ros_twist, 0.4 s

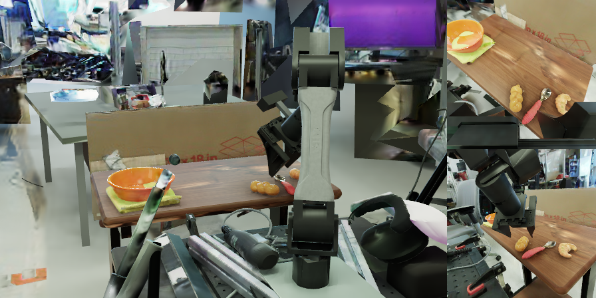R 445 -120 69, 54 39 -75, 63 -78 4, 73. Camera -768 369 501, 92 -26 -28, -27 -96 0

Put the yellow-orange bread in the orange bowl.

twist: {linear: {x: 0.043, y: 0.037, z: -0.080}, angular: {x: 0.02, y: 0.02, z: -0.04}}
gripper: {position: 0.073}
